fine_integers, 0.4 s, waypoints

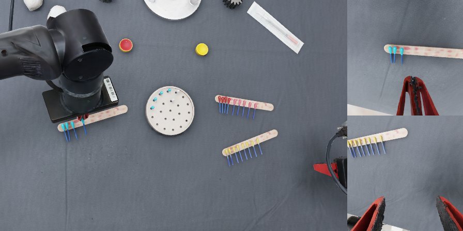R 256 -262 126, 7 19 -98, 15 -97 -18, 49. L 362 197 72, -26 1 -97, 28 -96 -8, 4. Camera 300 191 719, 9 -24 -97, -3 -97 24
25586,-26244,12638,-29493,-2068,-1175,4942,36212,19737,7234,-30373,-4470,4032,420

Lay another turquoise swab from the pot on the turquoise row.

25558,-26290,12656,-29485,-2123,-1176,5040,36290,20325,4030,-29781,-5329,5326,0
